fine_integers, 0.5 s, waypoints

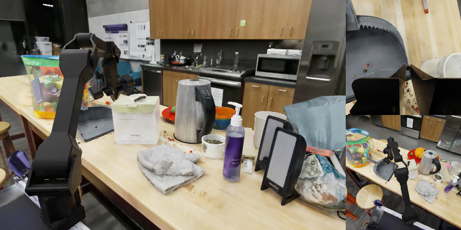R 450 342 120, 32 34 -88, 93 -30 22, 5. Camera -163 -399 362, 78 54 -33, 57 -82 -1
44960,34249,11963,-23563,-18093,-7247,506

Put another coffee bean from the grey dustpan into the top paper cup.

54574,30129,13654,-26650,-7339,-10605,0
